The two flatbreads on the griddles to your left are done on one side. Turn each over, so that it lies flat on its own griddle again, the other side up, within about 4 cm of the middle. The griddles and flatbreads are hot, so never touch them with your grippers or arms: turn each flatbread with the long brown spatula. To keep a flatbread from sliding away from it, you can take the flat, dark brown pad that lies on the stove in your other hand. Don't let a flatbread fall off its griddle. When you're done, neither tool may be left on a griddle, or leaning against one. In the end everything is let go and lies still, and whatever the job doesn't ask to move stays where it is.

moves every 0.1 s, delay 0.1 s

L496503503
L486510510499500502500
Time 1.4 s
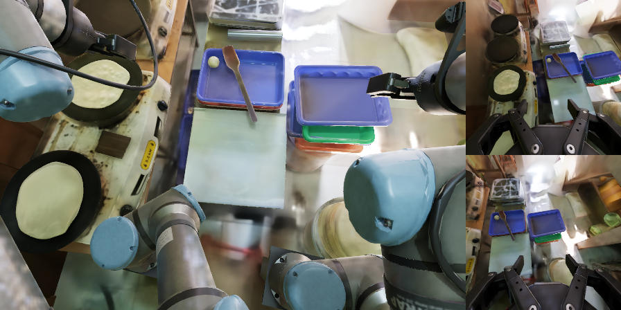C569 R576605318511587548598500478088 L436606348511588546597500476088

L471522520498499504500
L456536529496499505500
L443549534495498506500
L433561535494499508500
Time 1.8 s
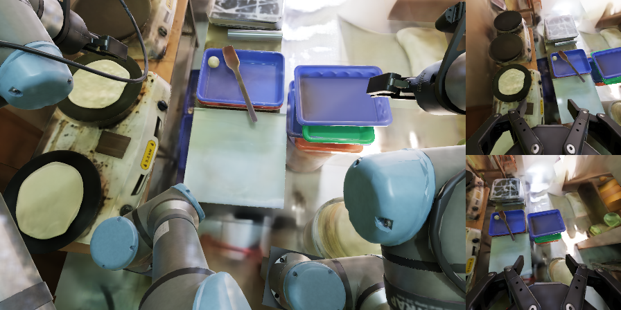C569 R576605318511587548598500478088 L425615355506590543597505477088

L426571532493498509500
L423581526491499509500
L422588518490498509500
L425593508490499509500
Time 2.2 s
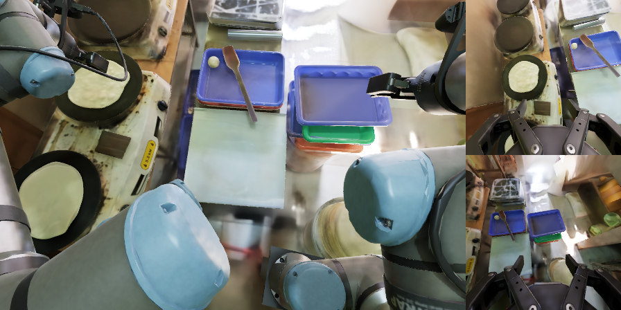C569 R576605318511587548598500478088 L398641367495594535597513478088

L429595498490499509500
L437594488490499508500
L445590480489499507500
L455582474489499506500
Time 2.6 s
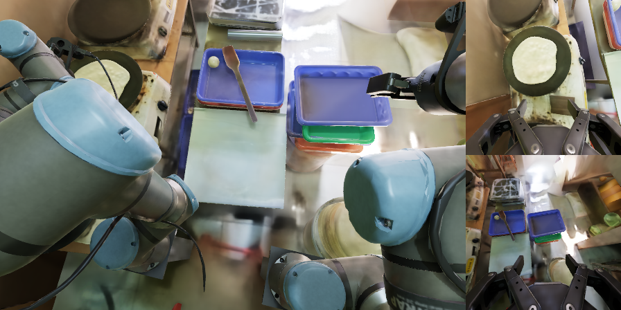C569 R576605318511587548598500478088 L373676366484596523595521477088

L464573471490500506500
L473562470492500505500
L480550473493500503500
L487536478494499502500
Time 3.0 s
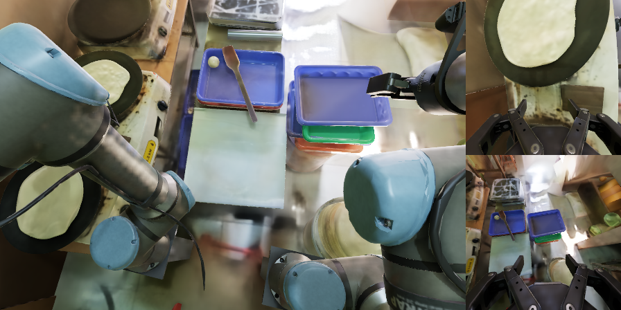C569 R576605318511587548598500478088 L361699357477597512593525475088

L492522486496499501500
L497510493
L499503498
hold
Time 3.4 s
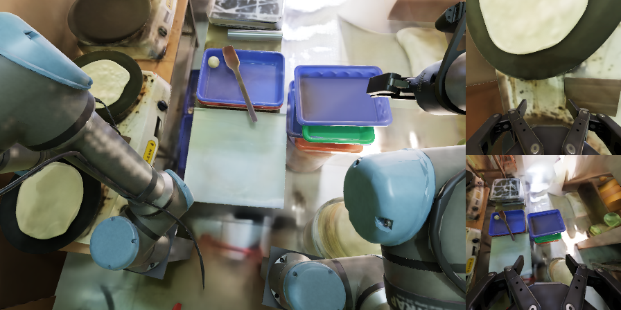C569 R576605318511587548598500478088 L357709351475597507593526474088

hold
hold
L501506500500500500460
L503511500500501500460
L504514500500501500460
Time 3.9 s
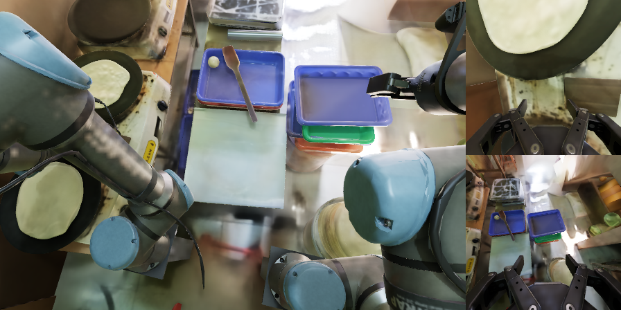C569 R576605318511587548598500478088 L357709351475597507593526474087

L504514501500501500460
L504514501500500500467
L504514501500500500476
L505513500500500500491
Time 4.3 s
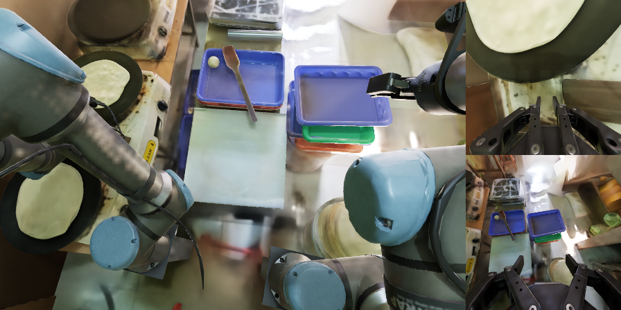C569 R576605318511587548598500478088 L359715351475597507593526473025

L505514500
L509509498
L512505496
L514500493500497500500
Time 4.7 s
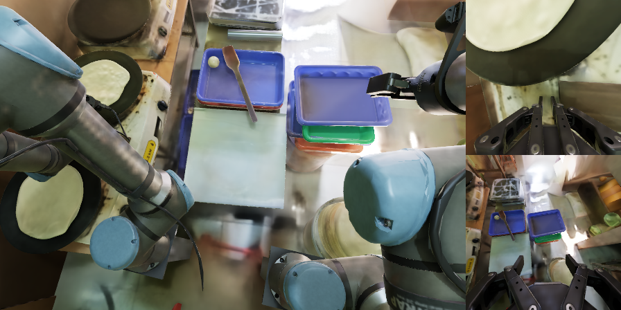C569 R576605318511587548598500478088 L361719350475597507593526473020

L513499491500494500500
L513499489500493500500
L512500489500493500500
L512500490500494500500
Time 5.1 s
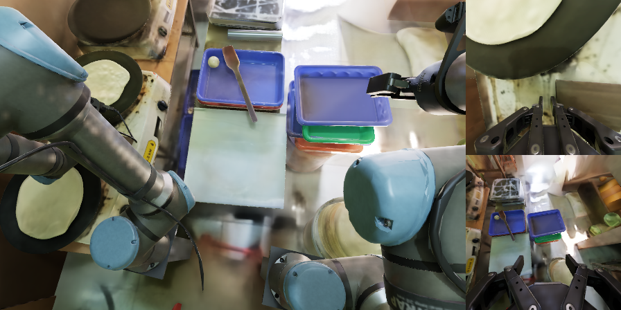C569 R576605318511587548598500478088 L365719347475597505594526479020

L512500490500493500500
L513500490500494500500
L514500490500493500500
L514500491500494500500
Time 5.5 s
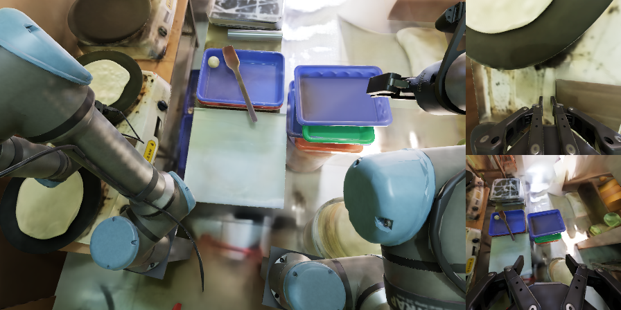C569 R576605318511587548598500478088 L369719343474597503596526488020

L514501491500493499500
L514501491500493499500
L515501491499493499500
L511501494499496500500
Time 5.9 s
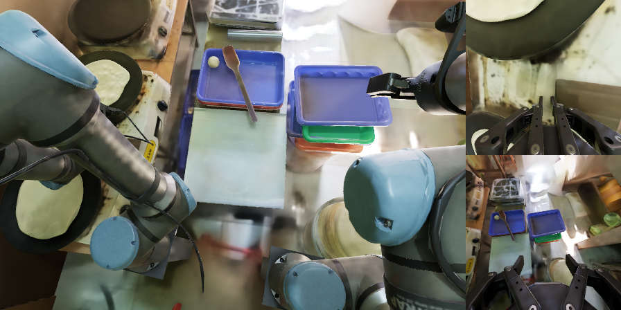C569 R576605318511587548598500478088 L374719340474597501596526497020

L510501494499497500500
L510501494500497500500
L511501494500496499500
L500500500500500500500
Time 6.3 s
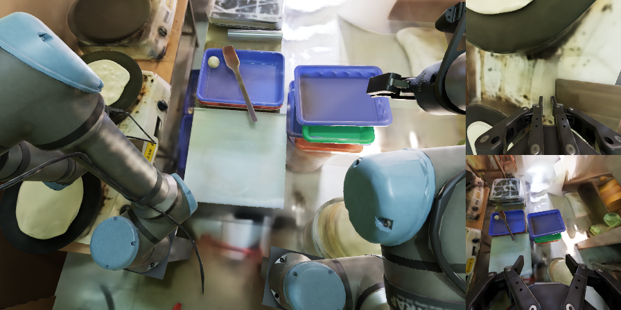C569 R576605318511587548598500478088 L376719339474596500596526501020

L500500500
L495499503
hold
hold
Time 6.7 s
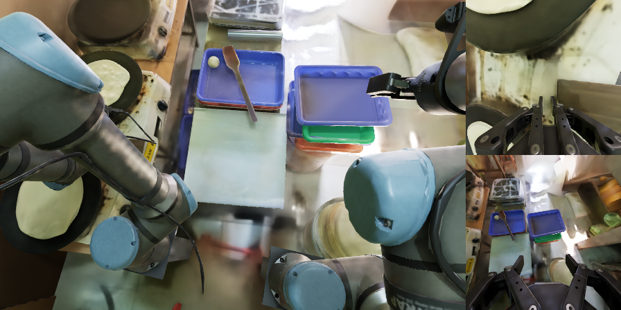C569 R576605318511587548598500478088 L376719339473596500596527501020

hold
L500500501500502499500
L501500501500504499500
L502500501500505499500
L503499501500504500500
L502500500
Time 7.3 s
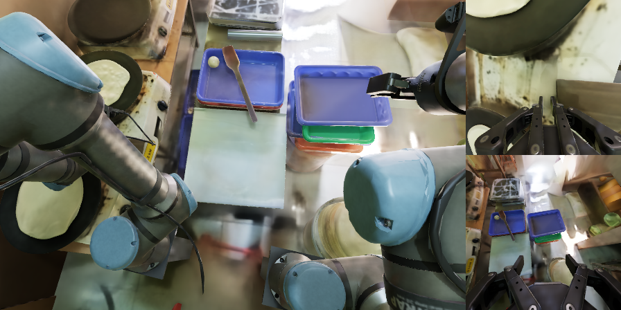C569 R576605318511587548598500478088 L377719339474597501597526496020

hold
hold
hold
hold
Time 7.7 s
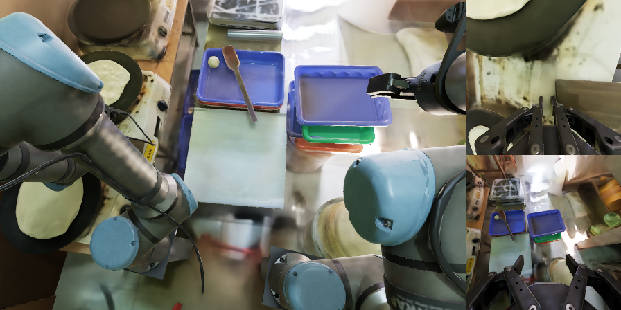C569 R576605318511587548598500478088 L377719339474597501597526495020

L504500498
L507500496500498500500
L507500496
L507500496500496500500
L507500496500497500500
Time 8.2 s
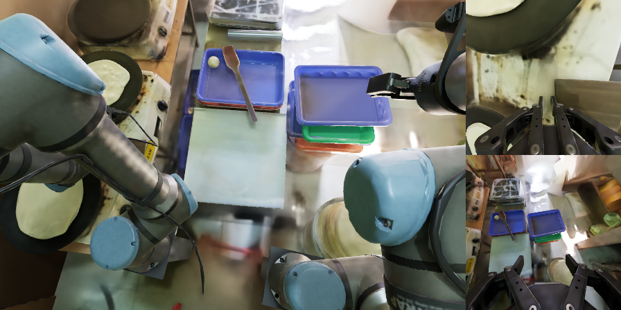C569 R576605318511587548598500478088 L379719338474597501597526497020

L508500495500496500500
L506500496
L503495498
L500489499
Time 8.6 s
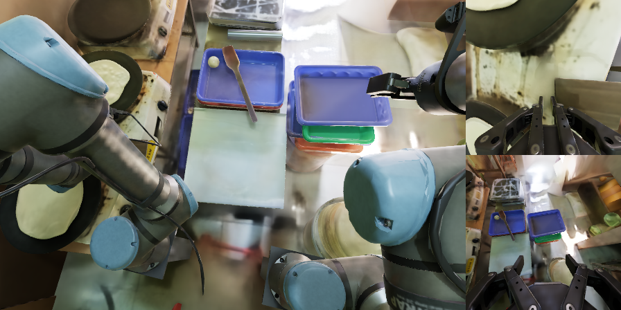C569 R576605318511587548598500478088 L381719337474597500597526501020

L498484500
L497483501
L498490501
L499495501
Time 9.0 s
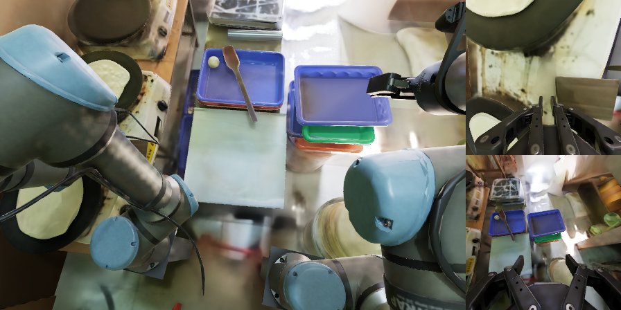C569 R576605318511587548598500478088 L381714336474597500597526501020

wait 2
R500500502
R498501508
R496503517501499500500
R493505527502498500500
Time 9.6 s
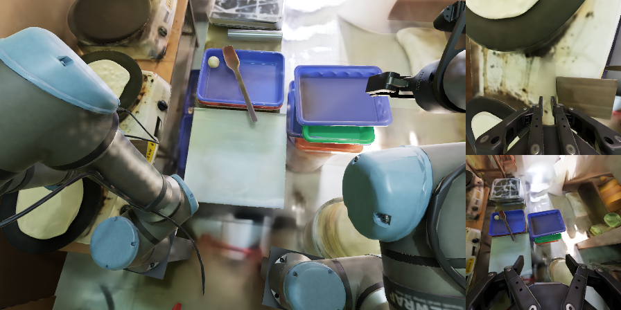C569 R576605318511587547598500478088 L381713336474597500597526501020

R491508535503497500500
R488511542503496500500
R486514548504496500500
R483518554504496500500
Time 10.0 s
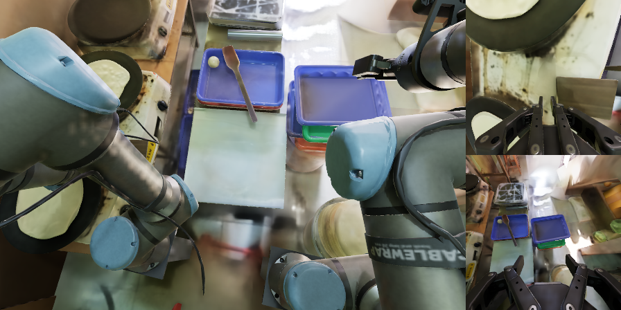C569 R572607332509585551598501482088 L380713337474597500597526501020

R480522558505496500500
R478526561505495500500
R476530562505494500500
R473534563505494500500
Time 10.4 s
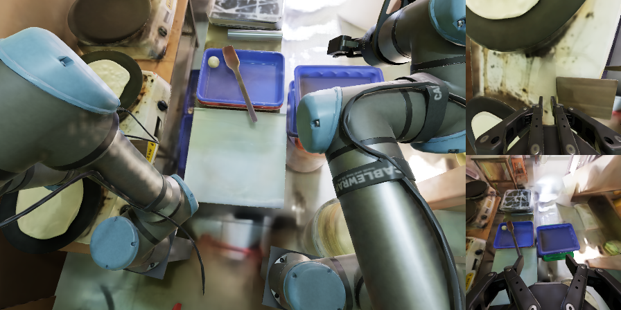C569 R565615354506582557599502488088 L380713337474597500597526501020

R470538562506494500500
R468543560506494500500
R467547557506493500500
R465551554507493500500
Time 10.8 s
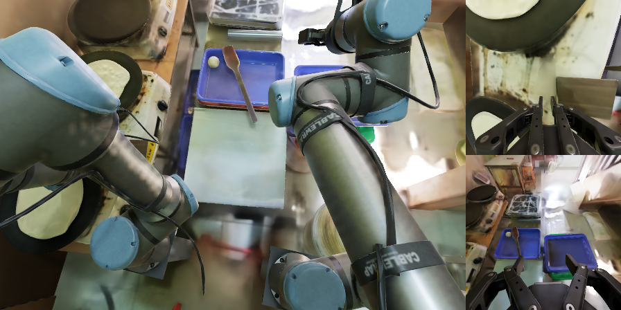C569 R554629377501577564600503495088 L380713337474597500597526501020

R465554549507493500500
R464557543507493500500
R464558537507493500500
R464559531507493500500
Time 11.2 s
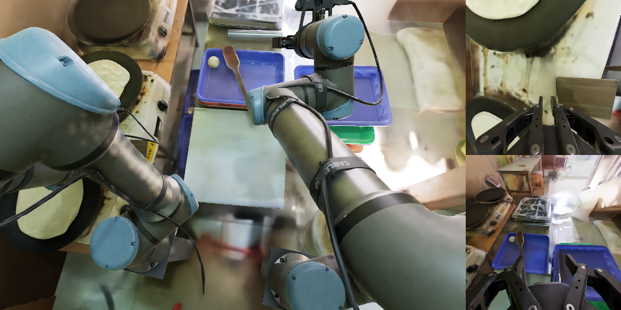C569 R541649394495571570600503505088 L380713337474597500597526501020

R465560525507493500500
R467560519506493500500
R468559513506494501500
R471557507506494501500
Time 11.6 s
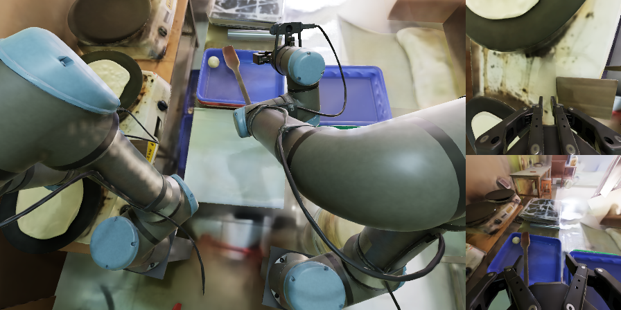C569 R529670404488564576599502513088 L380713337474597500597526501020

R473555501507494501500
R476552497506494500500
R478548493506495500500
R481544490505495500500
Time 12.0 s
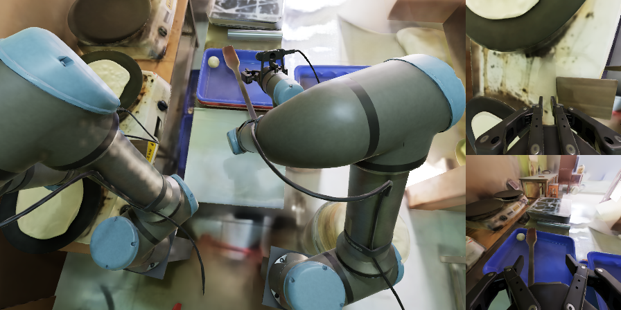C569 R519689404482557580598502521088 L380713337474597500597526501020

R483541488505495500500
R486536487504496500500
R488532486504496500500
R491527487504497501500
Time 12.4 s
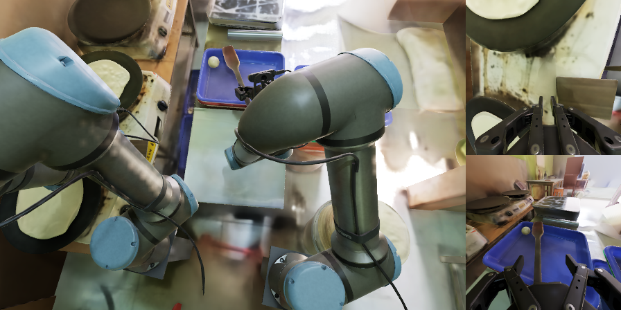C569 R513703400477552582596501526088 L380713337474597500597526501020

R492523488503497501500
R494518490502498500500
R496513491502498500500
R498508495
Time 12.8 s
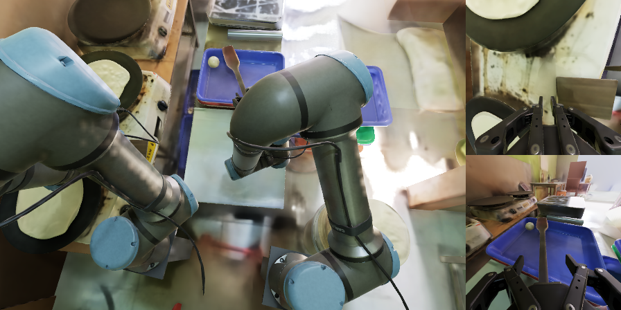C569 R510711396474549583595500530088 L380713337474597500597526501020

R499504497
hold
hold
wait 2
R500506500500500500463 L505500500499498503500
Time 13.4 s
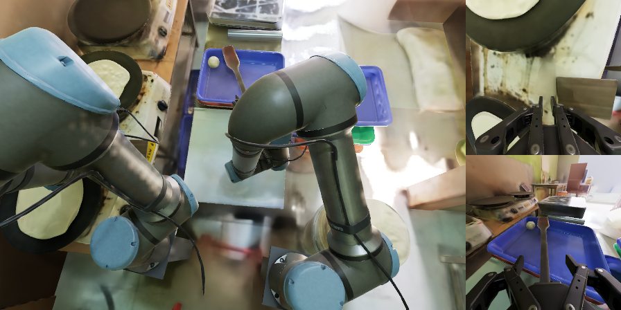C569 R510712395473548584595500530088 L380713337474597500597526501020

R500511500500500500463 L510500499499497507500
R500515501500500500464 L515500499498496510500
R500515501500500500481 L516500498498496511500
R500515501 L516500499498496511500
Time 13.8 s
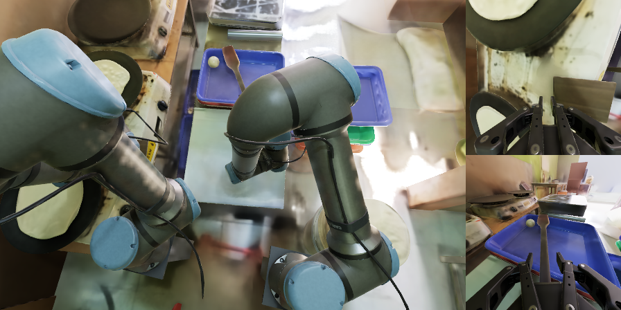C569 R510716395473548584595500530052 L384713336466594497594534504020

R500515501 L516500499498496510500
R500514501 L515500498498496510500
R500514501 L515500499498496510500
R501513499500500500460 L515500499498496511500
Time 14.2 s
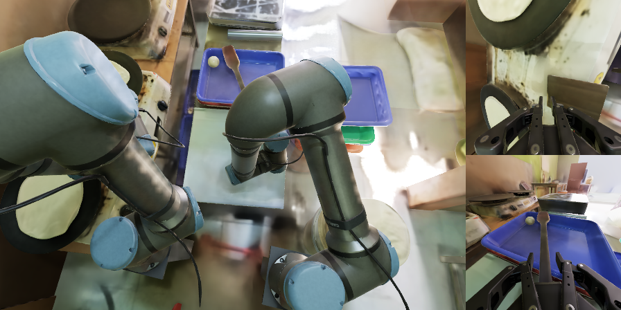C569 R510720396473547584595500530051 L389712336454588493588547509020

R501513499499500499460 L516500499498496510500
R501512500499501499460 L516500499498496511500
R501505499499501499468 L515500499499497510500
R501507499499500499478 L515500499498497511500
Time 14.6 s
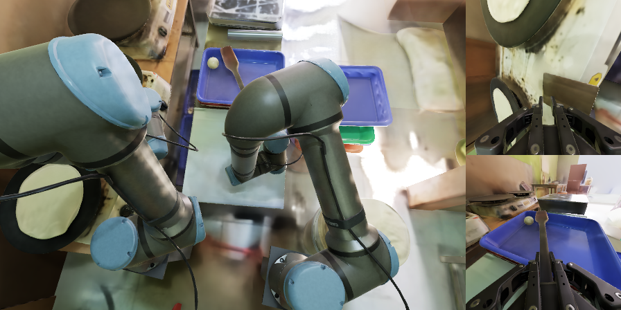C569 R510721396473546585595500530023 L394712336444582489581557512020

R500500500500500500477 L500500500500500500500
R500500500500500500478 L500500500500500500500
R501498500 L498500499
L505500499
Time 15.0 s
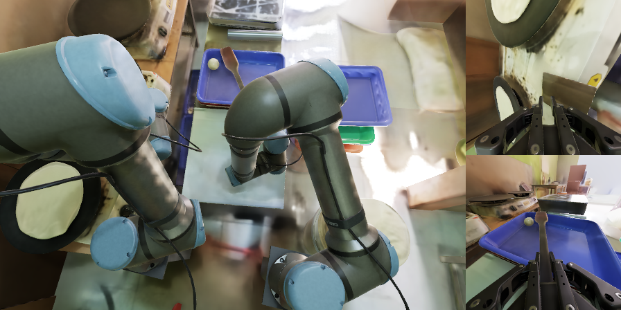C569 R510721395473545585595500530023 L396712336440579488578561513020

hold
hold
R498498505499500500490 L503501500499500502500
R497498510498500500490 L506500500499500504500
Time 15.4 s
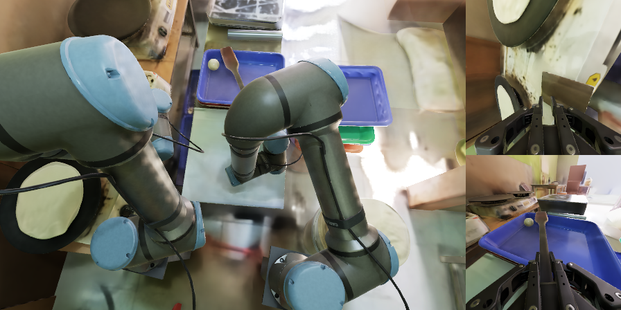C569 R510721396473546585595500530023 L397712336439578487577562513020

R497498509 L505500500500500504500
R497498509 L505500500500501504500
R497498509 L505501500499501504500
R497498511 L506501500499501504500
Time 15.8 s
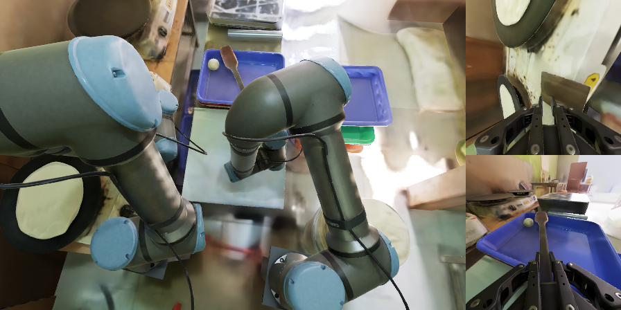C569 R509721399473547584595500530023 L398711336435575487574566513020

R497499509 L505500500499500504500
R497499509 L505500500500500503500
R497499508 L505500500499500504500
R498500507 L504500500
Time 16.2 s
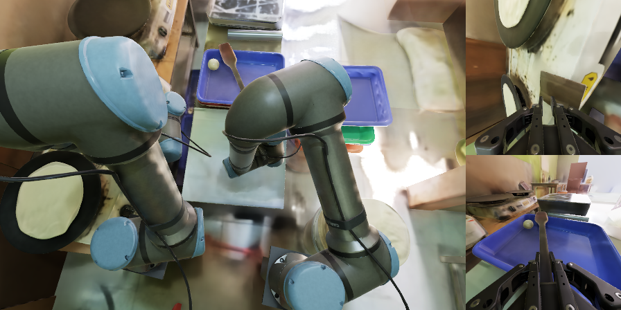C569 R508720402473547584595501530023 L400711336432572487571570512020

R498501506 L504500500499500503500
R499502506 L503500500
R499503505 L503500500500501503500
R499503504 L503500500
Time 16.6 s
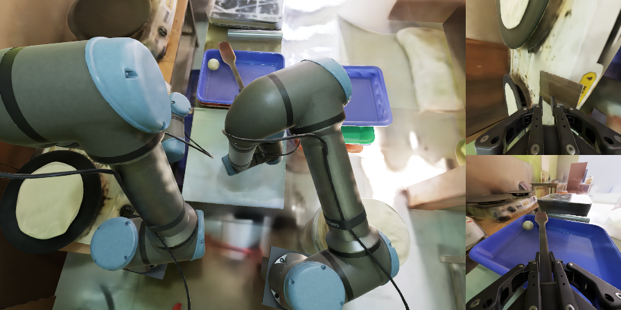C569 R507720404473547584595501530023 L402711336429570486569572511020

R499503504 L503500500500500502500
R499502504 L503501499500500502500
R499502503500500499518 L503500500
R500501501500500499518 L503500500499501502500
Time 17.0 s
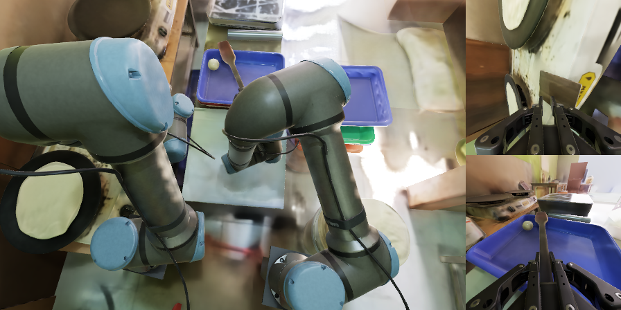C569 R507721406473547584595500530023 L403711336428568487567574511020

R500502500500500500518 L503500500499500502500
R500501500500500500510 L503500500
L503501500500500503500
R500500500 L503500500
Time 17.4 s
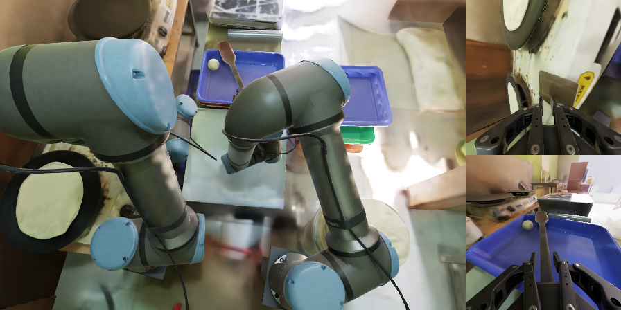C569 R506721406473547584595500530041 L404711336426566487565575511020

L503500500
L503500500500500502500
L503500500
L503500500500500503500
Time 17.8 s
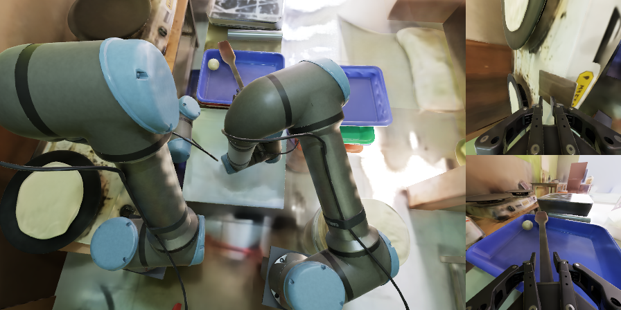C569 R506721406474547584595500530041 L405711336424564487563577511020

L502500500
L503500500499501502500
hold
hold
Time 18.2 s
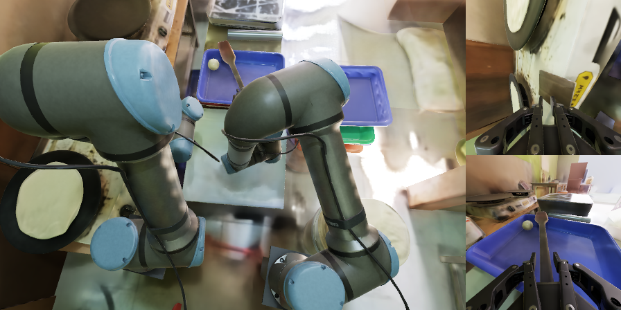C569 R506721406474547584595500530041 L405711336423562487561578510020

hold
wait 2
R502504497 L503500501500500503500
R503507493500499500500 L505501501500500505500
R503508494500499500460 L507501502499501506500
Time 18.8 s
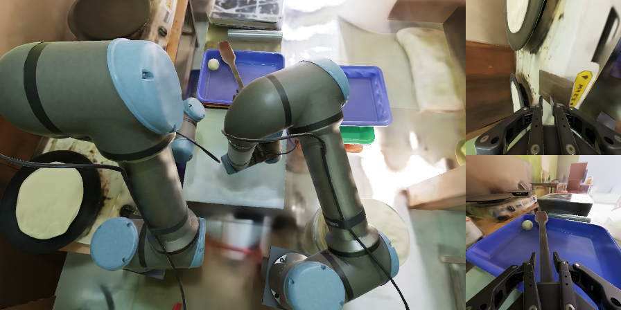C569 R507722405473547584595500530041 L406711336421560487560580510020

R502505497500499500460 L507502501499501505500
R501503500500500500461 L507501502499501505500
R501501501500500500474 L507502501500500505500
R501501501500500500475 L507501502499501505500
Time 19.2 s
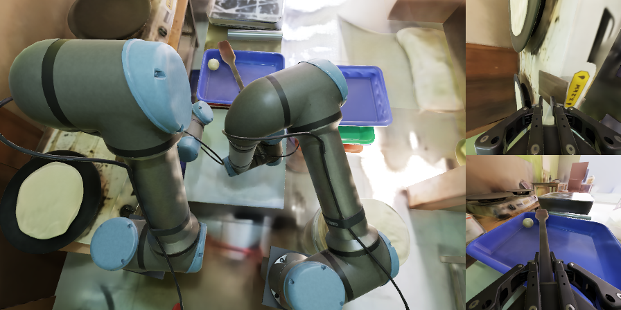C569 R507724404473547584595500531026 L409712337417555487554584508020

R501501501500500500475 L507501501499501505500
R501498500 L507501502499501506500
R501495500 L507501501500500506500
R501489500500499500490 L507502502500501506500
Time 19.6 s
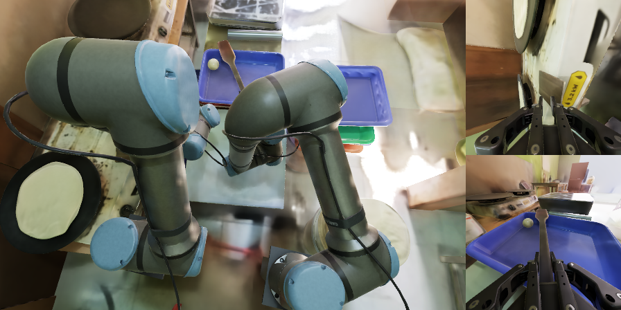C569 R507724404472547584595500531026 L411712337414549487549587507020

R500484501500497500490 L507501501499501505500
R500482501500496500490 L507503501499501506500
R500482501500496500490 L506504501499500506500
R500483500500497500490 L505506501499500507500
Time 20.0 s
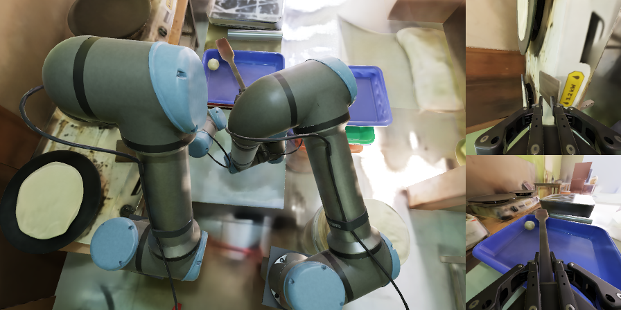C569 R507719404470547583594500534026 L414713338410542488542591506020

R500483500500497500490 L505506501499500506500
R499483501500495500490 L506506501499500507500
R499482501500494500490 L506505501499500507500
R499482501500494500490 L505506501499500507500
